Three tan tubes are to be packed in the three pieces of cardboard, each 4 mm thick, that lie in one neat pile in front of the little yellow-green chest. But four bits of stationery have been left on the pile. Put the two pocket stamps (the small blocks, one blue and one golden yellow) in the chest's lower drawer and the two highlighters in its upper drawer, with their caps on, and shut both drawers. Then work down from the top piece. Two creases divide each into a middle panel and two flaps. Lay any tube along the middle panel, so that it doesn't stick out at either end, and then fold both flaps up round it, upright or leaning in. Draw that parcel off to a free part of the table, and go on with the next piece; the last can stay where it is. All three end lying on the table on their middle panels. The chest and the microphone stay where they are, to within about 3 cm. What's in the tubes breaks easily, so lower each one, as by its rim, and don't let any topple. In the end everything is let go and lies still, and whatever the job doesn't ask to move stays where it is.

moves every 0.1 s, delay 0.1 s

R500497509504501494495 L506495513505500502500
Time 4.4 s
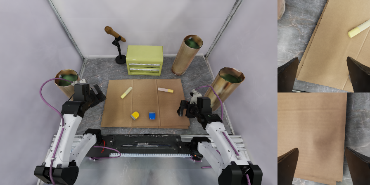C561 R571700326482577561597523500085 L432672334493574566588473539085

R500494518507502487495 L512490526509500505500
R493492524509500484490 L522489535511501506491
R489489529511499483493 L527489540512501506491
R487485533512500484495 L528487541513500504493
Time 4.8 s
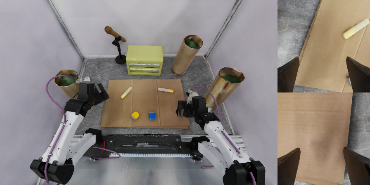C561 R567701327487578562599512506075 L439672340494572569592476532077

R493482530512502489500 L518484533512498503500
R491476534515502490492 L519480534513498502493
R489473536516501490492 L522478536514499502493
R482474537515499488494 L530476540515501502495
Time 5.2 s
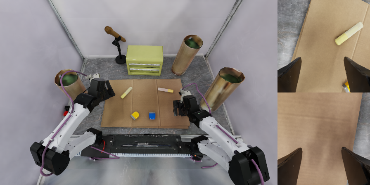C561 R564702331494576564599499511067 L446674347494569572594479528070

R478475538515497486492 L534473543516502502494
R480474539516498486492 L534473544516501503494
R481474538516498485494 L533472543516501503495
R481473538516498485492 L534471543516502503500
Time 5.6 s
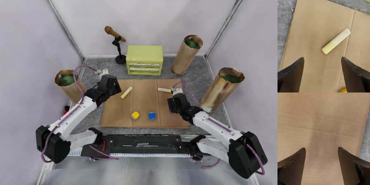C561 R556701337499573568597485518059 L457673357496564577596481521064

R480472538516497485492 L533472543516502503500
R480473537516497485495 L533473542516503504500
R479473536516497485492 L534474542516504504500
R478473535516497485493 L535473542516504505500
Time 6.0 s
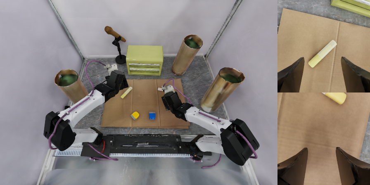C561 R550699344504568574592469523050 L467672367497557582598484514064

R478473535516497485494 L534472541515504504500
R478472535516497485493 L535472541515504504500
R477472535516497485493 L535473541515504505500
R477472534516497486495 L535474539515504505500
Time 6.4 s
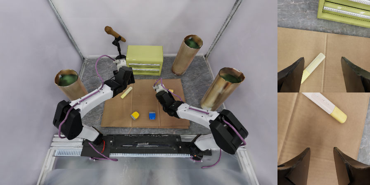C561 R543697351508561579584453527039 L477671377500550586599488507064

R476473534516497486495 L536475539514504505500
R477474533516497485495 L536476539514505505500
R478475532516498486500 L534475537514504505500
R476478532515497484500 L534480536513504505500
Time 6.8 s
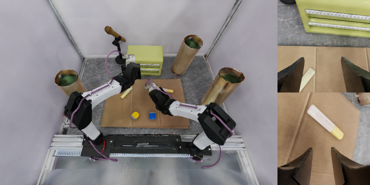C561 R536696358511552584574439528034 L488670387503544590600494499064

R475480532514496482500 L535485535512503505500
R479480527512497485500 L528485529510502504500
R478482528513496483500 L525490525508501502500
R478482530514496481500 L523493522507500501500
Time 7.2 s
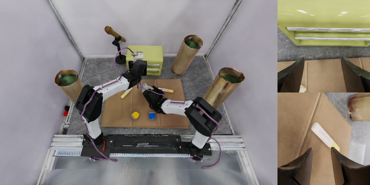C561 R530697364513545588560425530034 L497672395505540591600499495064

R473484535516495478500 L522493521506499499500
R471485536516495477500 L521495519506499499500
R468481538516493477500 L514492513505499499500
R465476541516491479500 L509487509505498499500
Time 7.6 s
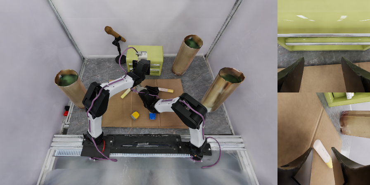C561 R523701373514535593536411528034 L502676399506540592600500494064

R472473532514494486500 L506482507506498498500
R472471532511493487500 L505480507506498498500
R470471533507492487500 L504483506505498499500
R470473533506491489500 L504484506505498499500
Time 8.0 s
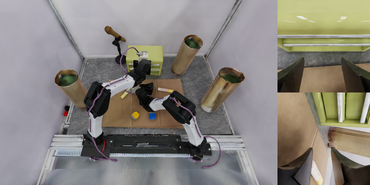C561 R515698382511526596518404524034 L502675400505539592600500494064

R469477535503489490500 L504486505504499499500
R471482532500488490500 L502492503
R473484533499489491500
R479487528498491493500
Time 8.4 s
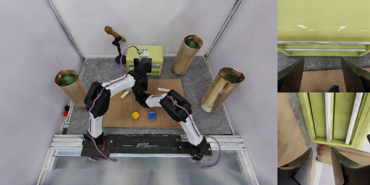C561 R505693391502524597506403524034 L503671401505535594600499495064

R487493525498494495500
R493499522499497496500
R496501522
R499500520
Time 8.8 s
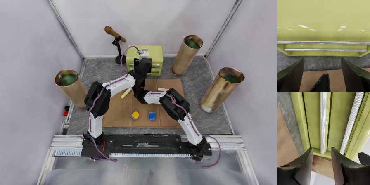C561 R501694396499526596500404526034 L503671401505535594600500495064

R499497518
R499493516
R498492516503500502500
R499494516503500502500
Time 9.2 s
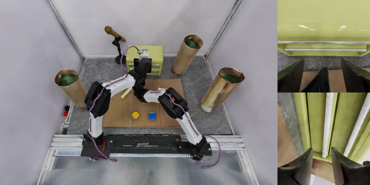C561 R501696399499527596498404527034 L503671401505535594600500495064

R500495515502500502500
R500493513502501502500
R500490510503501502500
R499489509503501503500
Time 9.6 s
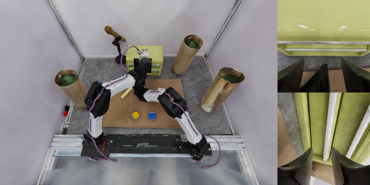C561 R502697401499528596497404528034 L503671401505535594600500495064

R499490508503501503500
R499490508503501503500
R499491507503501502500
R500494504
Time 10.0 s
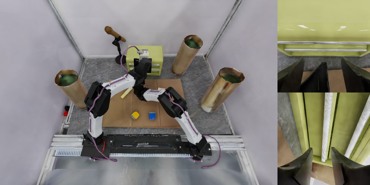C561 R501695402499526597499403526034 L503671401505535594600500495064

R501497502
hold
hold
hold
R502502503 L501501501
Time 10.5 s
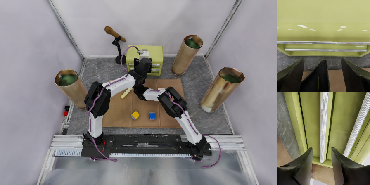C561 R501694403499526597499403526034 L503671401505535594600500495064

R503505506 L502501503
R505509512500501501508 L502502506
R506510517500502501508 L503504508
R505505520500501501506 L503507509
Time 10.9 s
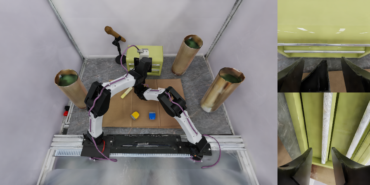C561 R503697406501525597500403525041 L504670403505534594600498495064

R502502521 L502509509
R500499518 L501509510
R498500515 L499509511499501502500
R498503508498498498500 L497508509
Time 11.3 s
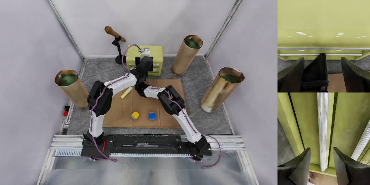C561 R504696413502523597503403523041 L507670405507534594600498494064

R498506506497498497500 L496509509
R498506504497498497500 L498507510
R498505503497498498500 L498506509
R499504502497499498500 L498507509
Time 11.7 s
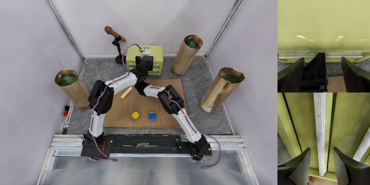C561 R504697415501523597502403523041 L507671407507534594600498493064

R499503501497499499500 L497508509
R499503500 L497507508
R499503500 L497508508
R499503500 L496508507
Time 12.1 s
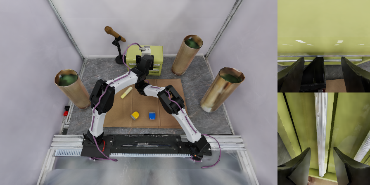C561 R504697415501524597501403524041 L508671409507533594600498493064

R499501500498499499487 L496508506
R499499500499500500487 L495508504
R500499500500500500462 L494509502498501502500
R500498500500500500471 L494509502498501502500
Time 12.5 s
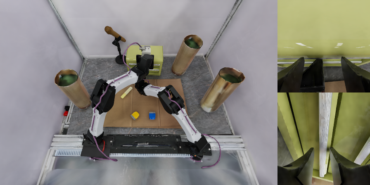C561 R504696415501524597500403524019 L508671410507533594600498493064

R500502498499500500482 L494509502498500502500
R500503497499500499482 L494508501
R501503498499500499482 L497508500
R500503498 L498507499
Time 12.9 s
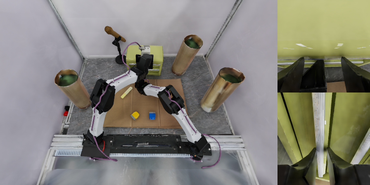C561 R504696415501524597501403524019 L507671410508533594600498493064

R500503498 L498507499
R500503498 L498506499
R500503498 L498505499
R500503498 L498504499
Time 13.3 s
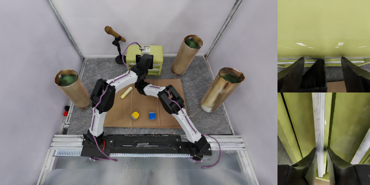C561 R504696415501524597501403524019 L507672411507534594600499493064

R500503498 L499504499
R500503498 L499504499
R500503498 L499503499
R500503498
R500503498
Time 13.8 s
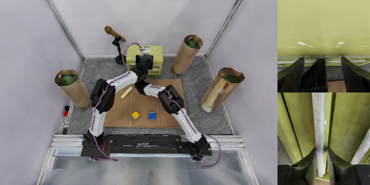C561 R504696415501524597501403524019 L506673410507535593600499493064

R501503498
R500503498
R501503498
R501503498
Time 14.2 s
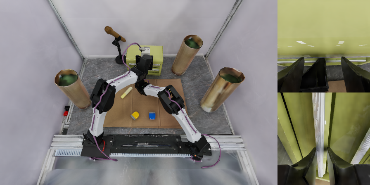C561 R504696415501524597501403524019 L506673410507535593600499493064

R501503499
R501503499
R501503499
R501503499
R499503492498500499490 L499498503501499499500
R498504487497500498490 L498497505502499498500
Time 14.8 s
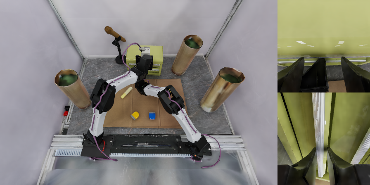C561 R504696415500524597501403524019 L506673410507535593600499493064

R497504484497500498490 L497497506503499498500
R497505484497501498490 L497495508504498497500
R496505486498501498490 L498493508504498497500
R495504485498501498490 L498490509505498496500
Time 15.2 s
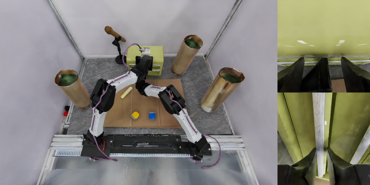C561 R504696413499525597501403525019 L506675410507536593600500493064

R494504484498501498490 L499489509505498496500
R494505482498501498490 L499490509505498496500
R494505482 L499489509505498496500
R495505484 L499489509505498496500
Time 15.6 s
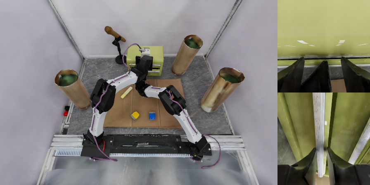C561 R504696410500526597501403526019 L506675410506536593600500493064

R495505488 L499490508504499497500
R495504491 L499490507504499497500
R495504493 L498490505503499498500
R495504494 L498491504503499498500
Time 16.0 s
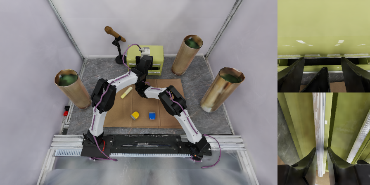C561 R504696409500526597500403526019 L506675411507534594600499493064

R495504494 L499492503
R494504494 L499493502
R495504494 L499494501
R495504495 L499496500
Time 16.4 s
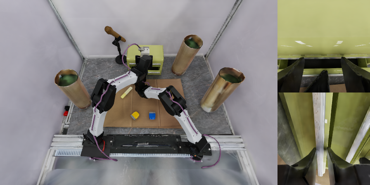C561 R504696408501526597500403526019 L506674412507532594600498494064

R495504497 L499496499
R496504498 L500497499
R496504499 L500498498
R496504500 L500498498
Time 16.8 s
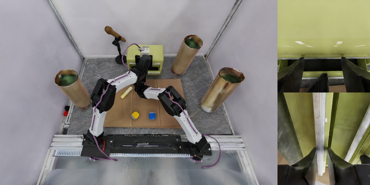C561 R504696407502526597500403526019 L506674412506532595600498494064

R497504500 L500498499
R497503500 L500498499
R497502500 L500498499
R497502500 L500498499
R497502500 L500498499
R497502500 L500498499
R497502500 L500498499
R498502500 L500498499
R498502500 L500498499
R498502500 L500498499
R498502500 L500498499
R498502500
R499501491501500500490 L501499496498501502500
R499500482501500501490 L502500492496502503500
R499501472 L501501493496502503500
R498501466 L501501493497502502500
R497501464 L502502493497503502500
R497501466 L503504493497503502500
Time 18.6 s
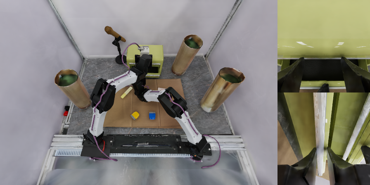C561 R503696399502525597499403525019 L505672412505532595600498495064

R498501475 L503505494497503501500
R499501479 L503505494497503501500
R501500483501502503488 L504506494497504501500
R503500485501501503488 L504506495497503501500
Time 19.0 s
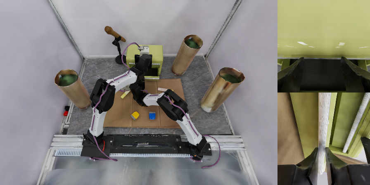C561 R501697391501525597498403525013 L505672412504532595600499496064

R503499486501502503488 L504506495497503501500
R503499488501502503490 L503507495497503501500
R502499491500501503490 L502506498498502500500
R502499492 L501505501500501499500
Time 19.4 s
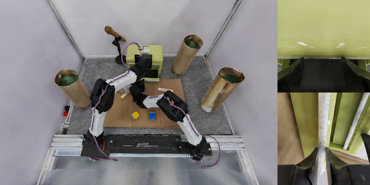C561 R501697387501525597498403525013 L505672411506533594600499494064

R502499495 L500505502
R503499496 L499505502
R504498498 L500506499499501500500
R505497500501502503490 L502506497498501501500
R505497500501502503490 L501506497
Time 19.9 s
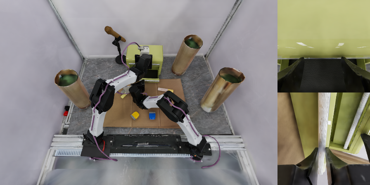C561 R501697387501525597498403525013 L505672411507534594600499493064

R504497500501502503490 L501506497
R505497500501502502490 L501505498
R505497500 L501505498
R505497500 L501505498
R505497500 L501505498
R505497500 L501504498
R505497500 L501504498
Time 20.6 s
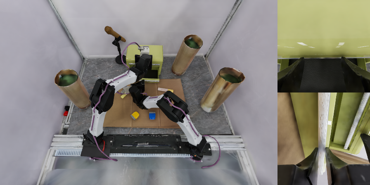C561 R501697387501525597499403525013 L505673411507535594600499493064

R505497500 L501503499
R505497500 L501502499
R504497501
R504497501
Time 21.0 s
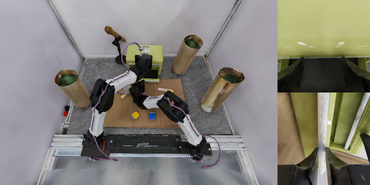C561 R501697387500525597499403525013 L505673410507535593600500493064

R503497501
R503497501
R503497501
R503497501
R502497501
R502498501
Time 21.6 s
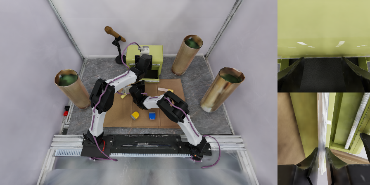C561 R501697386500525597500403525013 L505673410507536593600500493064

R502497501
R502497502
R502497501
R502498501
R502497501501501501520 L495494495
R502498501500501501520 L491489488
R502498501500501500518 L488484482499501501500
R499493503 L487476479
R501490498502501502500 L479477475498501500500
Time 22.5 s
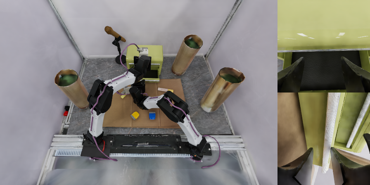C561 R502699386501527596498404527033 L502670407507535593600499493064

R502488492503501502500 L471488470494501500500
R503487486503501502500 L465498467491501501500
R501487487503500503500 L475504475491502501500
R498487486502499502500 L472506476491501501500
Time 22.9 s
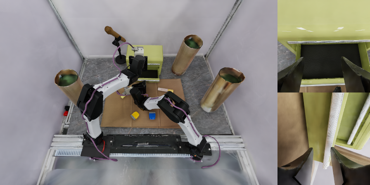C561 R505701382504529596495404529033 L495663398508536593600498492064

R497482487501499502500 L470508475490501501500
R498480484500498501500 L465511468488501501500
R497479489501499503500 L473507475490501501500
R494479487500499508509 L473504475491501500506
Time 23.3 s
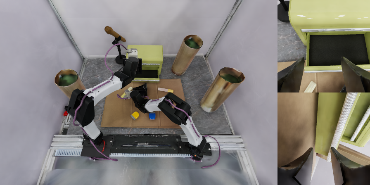C561 R506701377504533594491406533033 L485662390508540591600497493064

R491480486498500513509 L472506473490502500506
R490480481496501517507 L466512467488502501505
R489480486498500516500 L472511474489501501500
R488482485497500517511 L474508473490501500500
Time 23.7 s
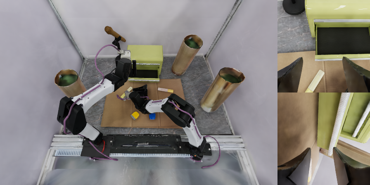C561 R505698372503537593499407537041 L476659383508544590600495493069

R489486484495500517511 L473509472489502500500
R487488481493500519507 L466514466487502501500
R486487485495499517500 L473512473489501501500
R485487484495498518510 L475510471489501501506
